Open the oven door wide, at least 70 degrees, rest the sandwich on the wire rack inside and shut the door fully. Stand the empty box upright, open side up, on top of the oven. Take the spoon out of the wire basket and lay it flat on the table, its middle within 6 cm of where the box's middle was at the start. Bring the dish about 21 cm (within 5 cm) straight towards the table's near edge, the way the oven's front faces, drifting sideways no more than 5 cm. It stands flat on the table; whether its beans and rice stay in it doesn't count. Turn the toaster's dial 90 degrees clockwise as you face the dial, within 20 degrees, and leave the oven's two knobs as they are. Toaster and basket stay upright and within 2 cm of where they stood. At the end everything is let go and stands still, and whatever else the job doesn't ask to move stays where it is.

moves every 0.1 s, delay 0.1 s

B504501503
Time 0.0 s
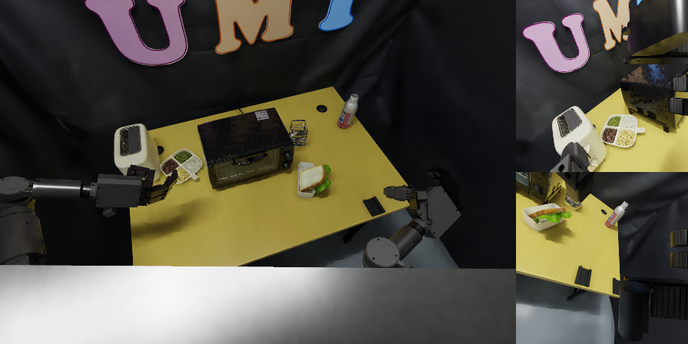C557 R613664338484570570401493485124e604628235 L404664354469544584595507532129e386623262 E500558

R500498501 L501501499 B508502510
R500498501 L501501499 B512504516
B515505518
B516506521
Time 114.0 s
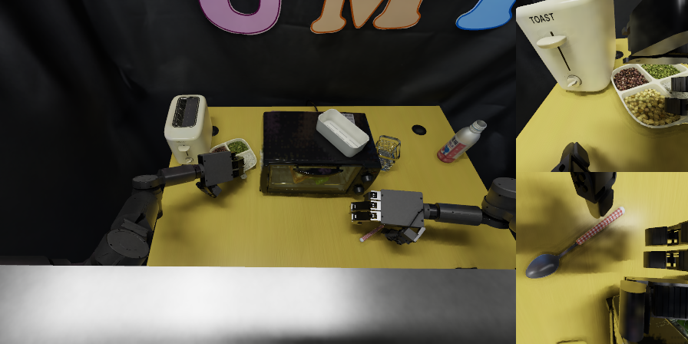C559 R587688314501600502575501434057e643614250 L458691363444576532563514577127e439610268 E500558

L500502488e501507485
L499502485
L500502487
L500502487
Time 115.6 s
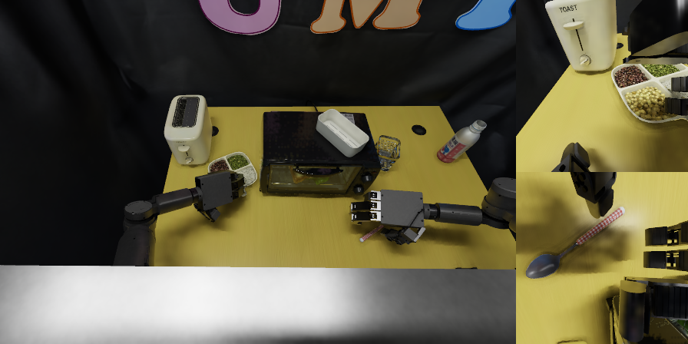C559 R587688314501600502575501434057e643614250 L459691344444576532563513577127e442617246 E500558

L499502485e495506482
L500502487e492508484
L498502487
L499502485
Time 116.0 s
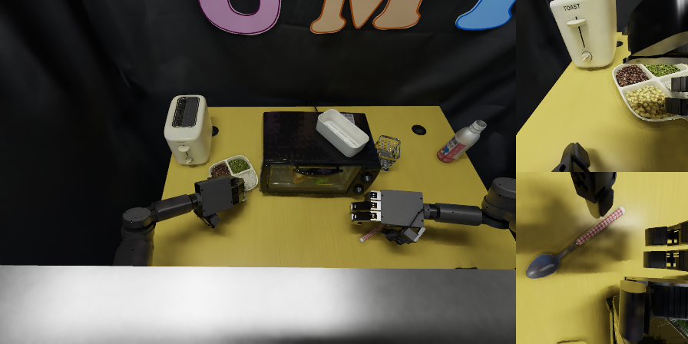C559 R587688314501600502575501434057e643614250 L459690339444576533563513577127e441619241 E500558

L499502488
L499502488e494504486
L499502485e493505483
L498502487
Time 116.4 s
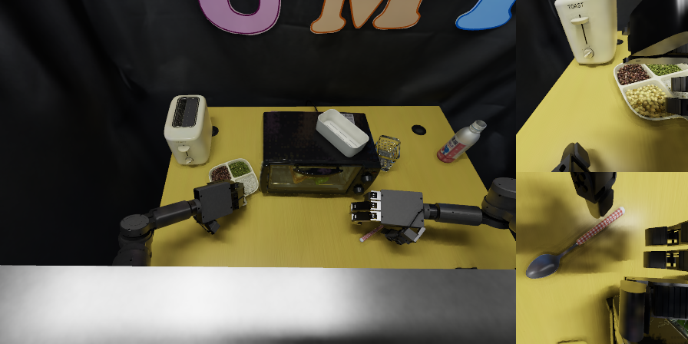C559 R587688314501600502575501434057e643614250 L459690335444576532563513577127e441620236 E500558

L499503487
L499502485
L499502487
L499503487e493503487
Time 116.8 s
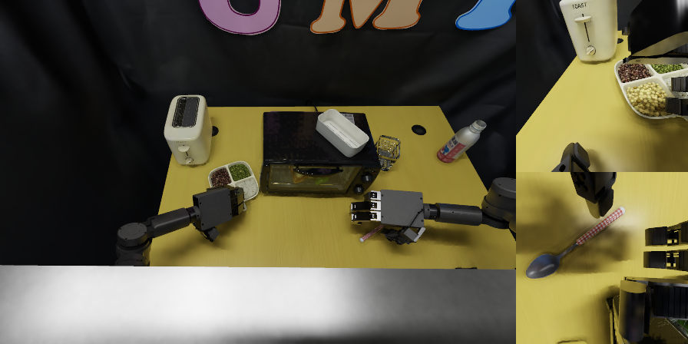C559 R587688314501600502575501434057e643614250 L459690330444576533563513577127e440620230 E500558

L499503485e492503484
L498503488
R501494499500500500512 L498502489
R502488498500500500512 L498502488
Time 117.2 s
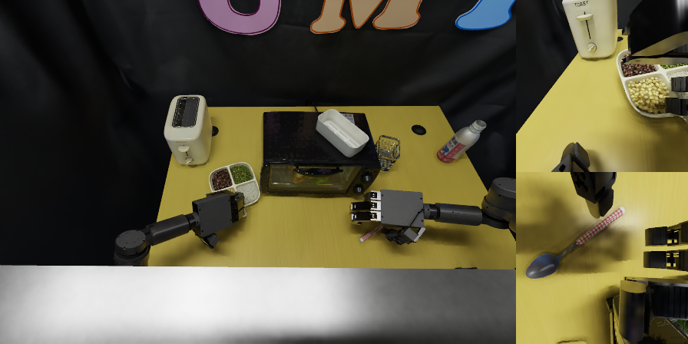C559 R587688314501600502575501434060e643614250 L459690325444576533563513577127e439620226 E500558

R503487498500500500505 L499502488
R503491499 L499502491
R503491499500500500512 L499502491e494502490
R503488498500500500512 L499502488e493502488
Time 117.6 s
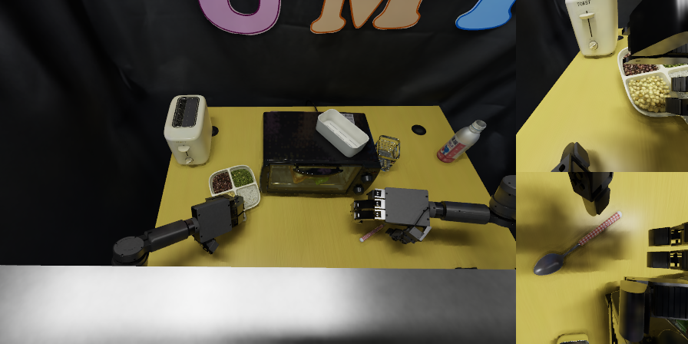C559 R588683313501600502576501434071e646612248 L459690322444576533563513577127e439620222 E500558

R503486498500500500505 L498502487
R502490499 L498502491
R502491499500500500512 L499502491
R503488498500500500512 L499502489
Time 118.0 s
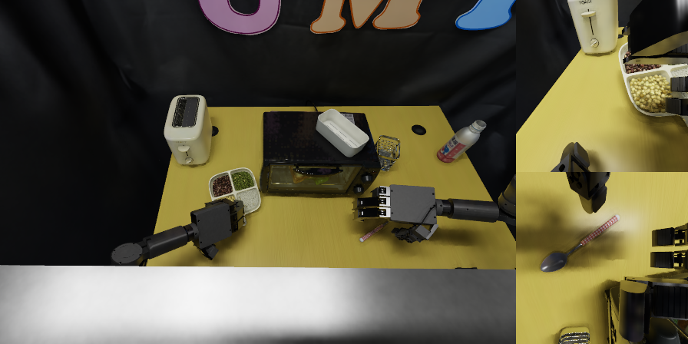C559 R589678312501600502576501434081e649610246 L459691318444576532563513577127e437620218 E500558

R504487497500500500505 L498502488
R502491498 L498502492
R503491498500500500508 L499502491
R505488497500500500508 L499501489
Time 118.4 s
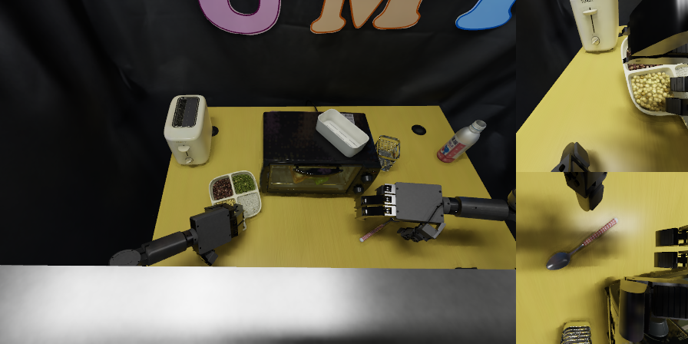C559 R590674312501600502575501434090e652607244 L459691314444576532563513577127e437619215 E500558

R505488496 L499501488
R503492497 L499502491
R504492496 L499499495
R506490494 L498495496e496500494
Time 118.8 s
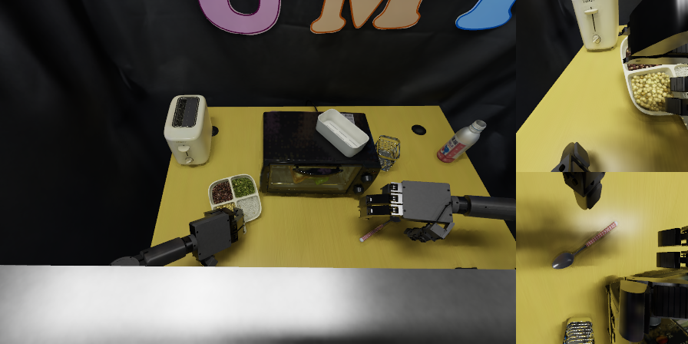C559 R592670310501600502576501434094e654605242 L459691311444576532562514577127e437618212 E500558

R507489494 L498493496e496500494
R505493496 L499496498
R505493495 L499495500
R506491494 L498491501
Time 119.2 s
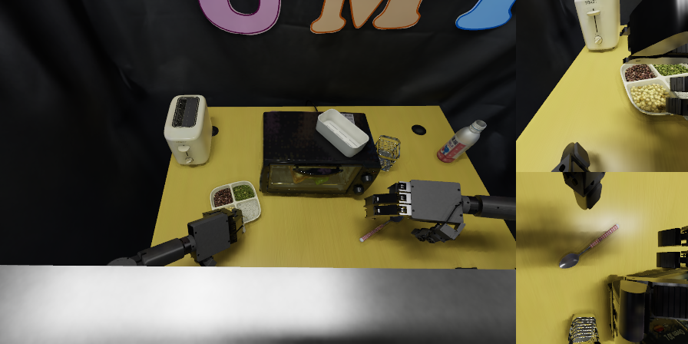C559 R595666308501600502575501434094e657602239 L459689309444577531562515577127e437618210 E500558

R507490494 L499489500
R505493495 L499493500
R505493495 L499493501
R506491494 L498491501
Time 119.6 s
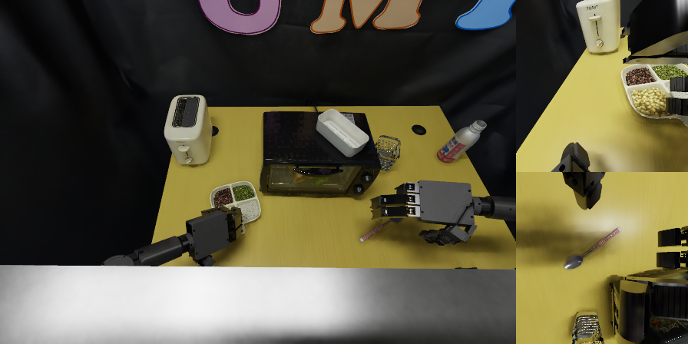C559 R597662306501600502575501434094e659600236 L458685309443576531562515577127e437617209 E500558

R507490493 L498490501
R505493495 L499493500
R505494495 L499493500e496501498
R506491494 L498491501e496501498
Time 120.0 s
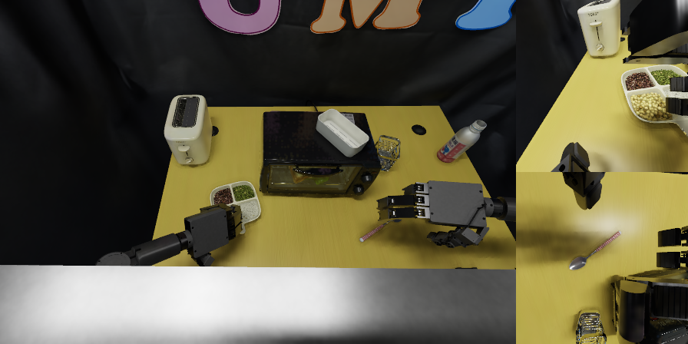C559 R600659304501600502575501434094e660597234 L459682310444577531562515577127e438617209 E500558

R507490493 L498489502
R505493495 L499493501
R502498498
hold
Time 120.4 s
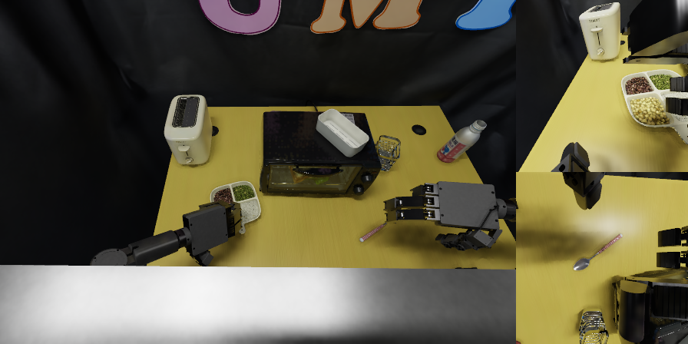C559 R602656302501600502575501434094e661595231 L458678310443576531562515577127e437617209 E500558

hold
hold
hold
hold
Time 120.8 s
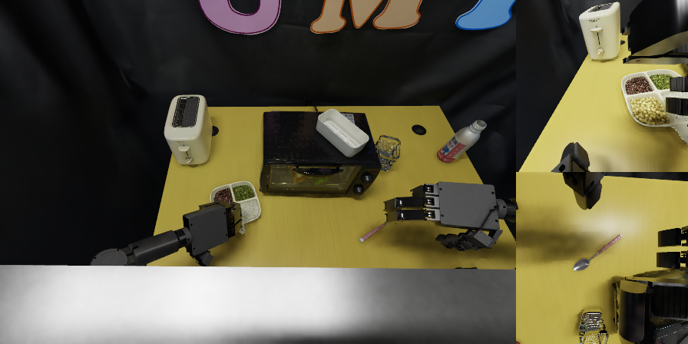C559 R602656301501600502575501434095e662595231 L458678310443576531562515577127e437617209 E500558

hold
hold
hold
hold
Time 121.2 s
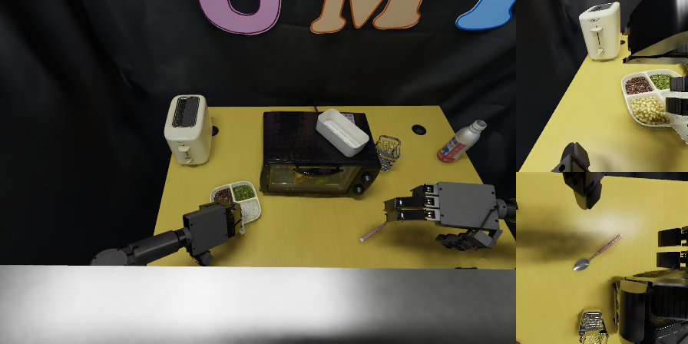C559 R602656301501600502575501434095e662595231 L458678310443576531562515577127e437617209 E500558

hold
hold
hold
hold
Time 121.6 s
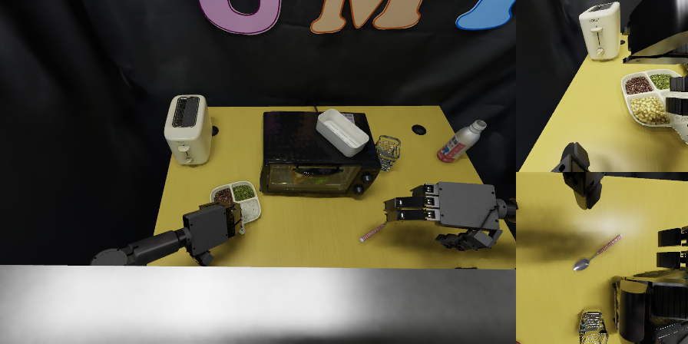C559 R602656301501600502575501434095e662595231 L458678310443576531562515577127e437617209 E500558

done
